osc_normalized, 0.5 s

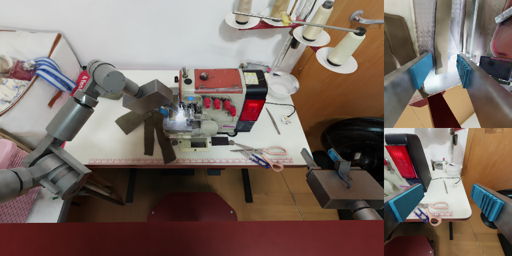R 264 -387 184, 92 -1 -39, -1 -100 -1, 74. L 465 82 129, 18 -49 -85, 0 -87 50, 39. Base. Head 0 60. Camera 61 -1 709, 49 0 -87, -1 -100 0

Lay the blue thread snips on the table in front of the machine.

[0.000, 0.000, 0.000, 0.000, 0.000, 0.000, -1.00, -0.157, 0.378, 0.294, 0.146, 0.029, -0.005, -0.01, 0.000, 0.000, -0.001, 0.000, 0.000]
